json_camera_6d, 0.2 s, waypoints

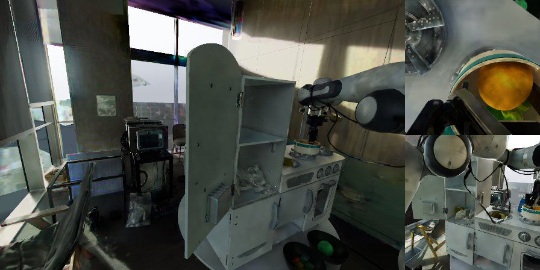R 596 55 901, -2 96 27, -52 22 -83, 72. Camera 759, 3 -97 -23
{"arm": {"position": [0.596, 0.055, 0.901], "rotation": [0.855, 0.155, -0.495, -0.519, 0.218, -0.827], "gripper": 0.072}}

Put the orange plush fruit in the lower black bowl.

{"arm": {"position": [0.595, 0.058, 0.894], "rotation": [0.845, 0.165, -0.509, -0.535, 0.215, -0.817], "gripper": 0.032}}
